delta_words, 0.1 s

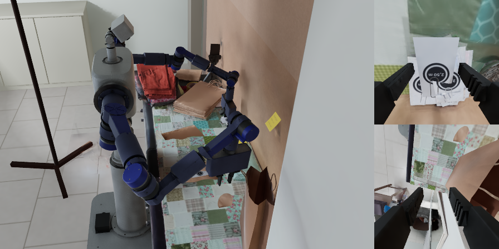R 136 920 979, -6 100 6, 93 4 36, 34. L 252 1274 1922, -1 99 14, -25 -14 96, 58. Camera 1311, 0 56 83, 100 0 0

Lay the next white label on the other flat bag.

R right 0 open 1 L right 0 tipaway 0 close 5
